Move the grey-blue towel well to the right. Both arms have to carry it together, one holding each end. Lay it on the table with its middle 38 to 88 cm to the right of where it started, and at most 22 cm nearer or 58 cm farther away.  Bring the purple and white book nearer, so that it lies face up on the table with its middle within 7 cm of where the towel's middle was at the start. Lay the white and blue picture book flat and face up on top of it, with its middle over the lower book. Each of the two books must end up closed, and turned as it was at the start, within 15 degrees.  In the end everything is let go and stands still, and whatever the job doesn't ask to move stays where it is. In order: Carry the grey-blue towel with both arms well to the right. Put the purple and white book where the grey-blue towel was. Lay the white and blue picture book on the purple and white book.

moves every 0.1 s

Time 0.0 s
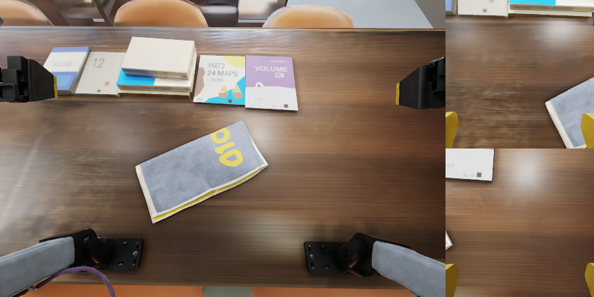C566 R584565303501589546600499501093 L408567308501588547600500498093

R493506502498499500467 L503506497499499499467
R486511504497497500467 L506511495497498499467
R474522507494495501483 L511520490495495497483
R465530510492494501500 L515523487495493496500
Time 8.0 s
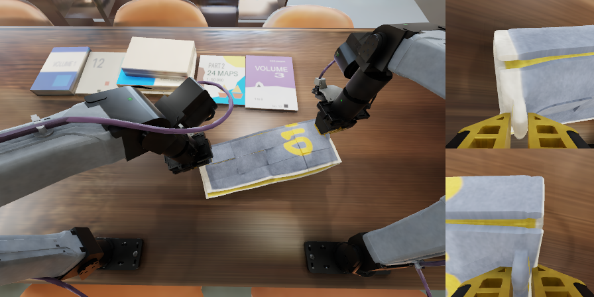C566 R569614314497599489598506520009 L485615291526596511594472522009

R576481500510503498492 L593481530512507480492
R576483498510502497492 L594480527512507480492
R576484492510501496492 L595481519511507480492
R576484487510501496492 L595481514511507480492
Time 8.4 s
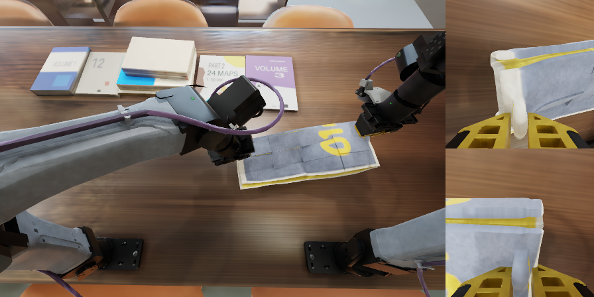C566 R595614311498600491599503510009 L510616296537592514591461511009

R575485482510500496492 L594481509511506481492
R574485480510500495492 L594480506511505481492
R573486480510499495492 L594480504511505481492
R573487480510499494492 L594480504511504481492
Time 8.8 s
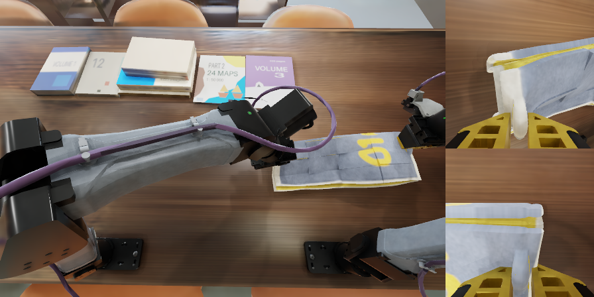C566 R620614302500600495600500501009 L535618294546587516588453501009

R574488481509499494492 L594479504511504481492
R575489484508498495492 L595478505511504480492
R570497486507497496492 L589482504510502480492
R565504486506496497492 L583488502509501482492
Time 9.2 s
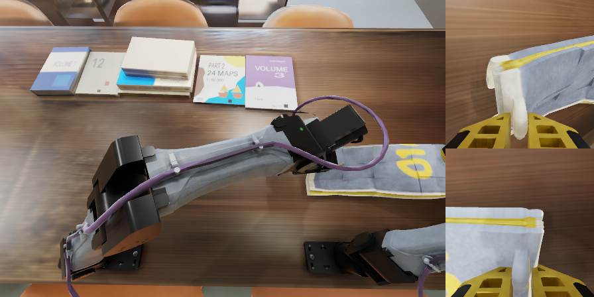C566 R645616293504600499600496494009 L559620292555582517584446492009

R553513488505494498492 L569499498507500485492
R546517491505493498492 L558506497506498487492
R539521495505493498492 L543512498505497489492
R537521498505494497492 L538512500505497489492
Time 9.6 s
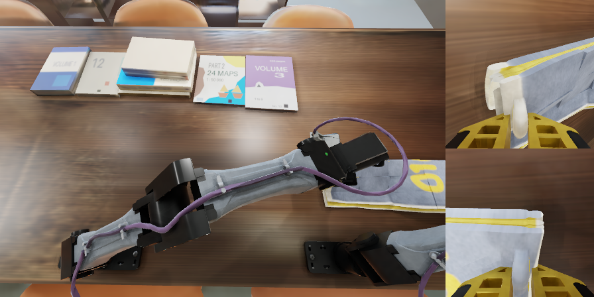C566 R657626286502600497600498496009 L572630286556581517583445488009

R533519504506495496492 L528508506504496488492
R531517507507496495492 L522503509504496487492
R525510509507497494492 L518496511504496487492
R522505510507498494493 L515495511504496489492
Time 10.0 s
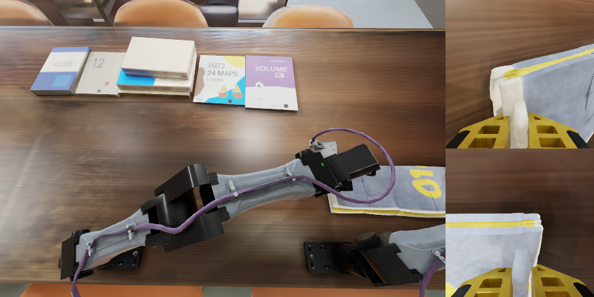C566 R661634285500600497600500499009 L575637285559579517581443487009

R520505509507498494492 L512494510503496490492
R519508509507499494492 L510495510503496491492
R519508509507499494492 L509494510502496492492
R518507508506499495492 L509494509502496493492
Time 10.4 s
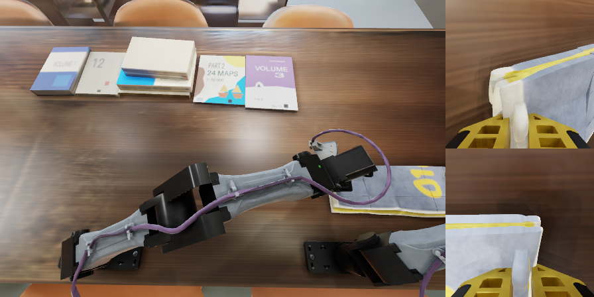C566 R661634285501600497600499499009 L576638285561577518579440487009

R517506508506499495492 L508494509502496494492
R517506508506499495492 L507494509502496494492
R517506508506499495492 L507494509502496494492
R517506508506499495492 L507494509502496495492
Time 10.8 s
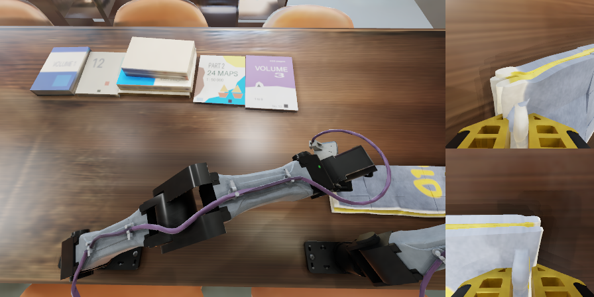C566 R661634285502600497600498499009 L576638286562577518579440487009

R516506508506499496492 L507494509502496495492
R516506508506499496492 L507494509502496495492
R516506508506499496492 L507494509502496495492
R516506508506499495492 L507494509502496495492
R516506508506499495492 L507494509502496495492
R516506508506499495492 L507494509502496495492
R516506508506499496492 L507494509502496495492
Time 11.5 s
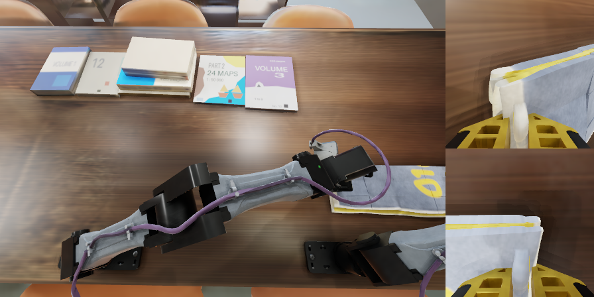C566 R662634285502600497600498499009 L576638286562577518579440487009

R516506508506499496492 L507494509502496495492
R516506508506499496492 L507494509502496495492
R516506508506499495492 L507494509502496495492
R516506508506499495492 L506495509502497495492
R516506507506499496492 L506495508502497495492
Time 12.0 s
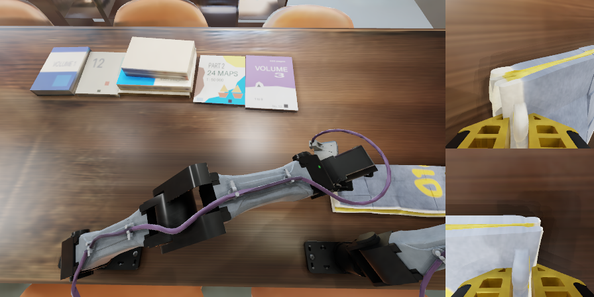C566 R662634285502600498600498499009 L577637286562576519578439488009

R515506507506499496492 L505496508501497496492
R514506507506499496492 L504496507501498497492
R514506507505499496493 L503496506501498497492
R513506506505499497492 L503497506501498498492
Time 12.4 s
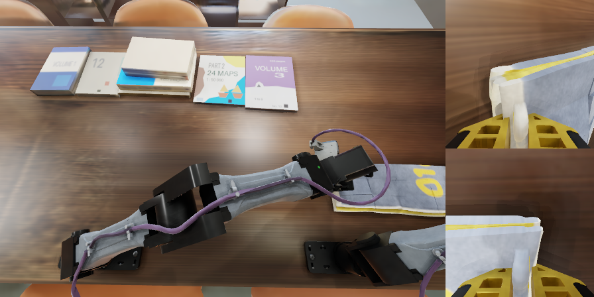C566 R662634285503600498600497499009 L577637286563575520577438488009

R513506506505499497493 L502497506
R512506506505499497493 L502497505
R512506506505499497492 L502497505
R512506506505498497493 L501497504
